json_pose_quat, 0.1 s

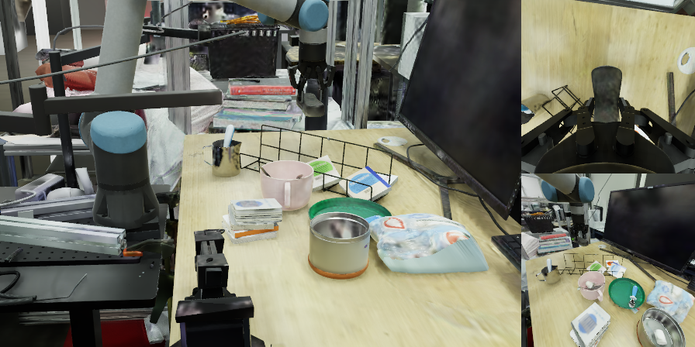R 525 270 185, 0 6 -100, 100 -3 0, 43. Camera 27 -1256 586, 21 91 -37, 97 -23 0
{"arm": {"position": [0.525, 0.270, 0.185], "rotation": [0.019, -0.716, -0.698, -0.022], "gripper": 0.043}}

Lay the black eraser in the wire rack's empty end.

{"arm": {"position": [0.506, 0.250, 0.187], "rotation": [0.027, -0.823, -0.566, -0.035], "gripper": 0.003}}
